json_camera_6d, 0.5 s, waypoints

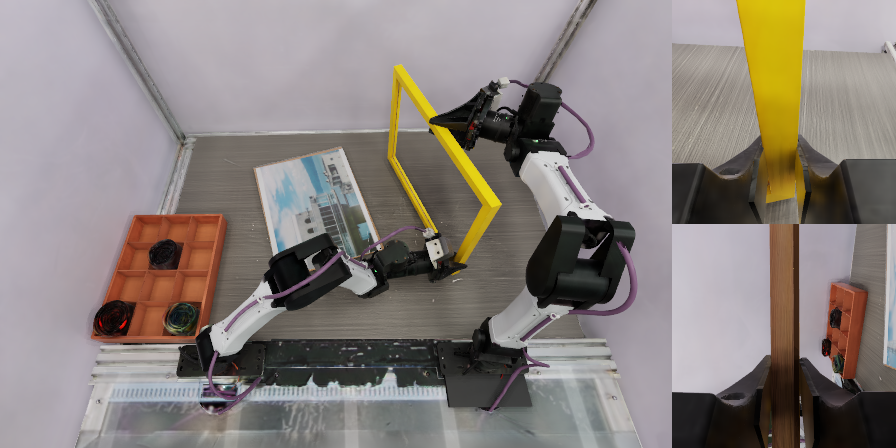R 215 -215 718, -87 -36 33, 13 48 87, 19. L 311 93 832, 99 -16 -2, 12 86 -49, 19. Camera 859, -2 -50 -87
{"right": {"position": [0.215, -0.215, 0.718], "rotation": [0.474, -0.800, 0.369, 0.130, 0.478, 0.869], "gripper": 0.019}, "left": {"position": [0.311, 0.093, 0.832], "rotation": [-0.097, -0.483, -0.870, 0.124, 0.862, -0.492], "gripper": 0.019}}

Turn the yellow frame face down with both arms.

{"right": {"position": [0.217, -0.216, 0.717], "rotation": [0.477, -0.798, 0.369, 0.127, 0.478, 0.869], "gripper": 0.002}, "left": {"position": [0.312, 0.092, 0.831], "rotation": [-0.100, -0.474, -0.875, 0.124, 0.867, -0.483], "gripper": 0.034}}
